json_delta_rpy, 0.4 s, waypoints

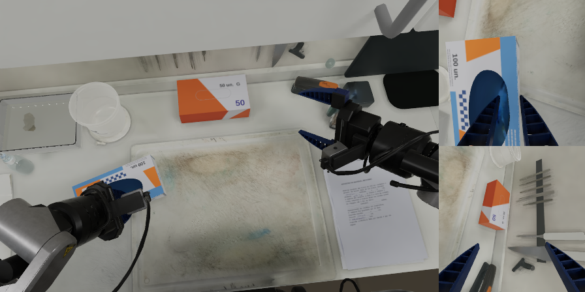R 441 -189 224, 61 66 -44, 50 10 86, 102. L 305 240 100, 29 -27 -92, -94 -28 -22, 31. Camera 168 30 869, 32 -3 -95, -10 -99 0

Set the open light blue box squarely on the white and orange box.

{"right": {"position": {"x": -0.1, "y": 0.1, "z": 0.1}, "grip": 1.00}, "left": {"position": {"x": 96.9, "y": -128.7, "z": 19.7}, "rotation": {"roll": 0.2, "pitch": -0.4, "yaw": -7.5}, "grip": 0.00}}
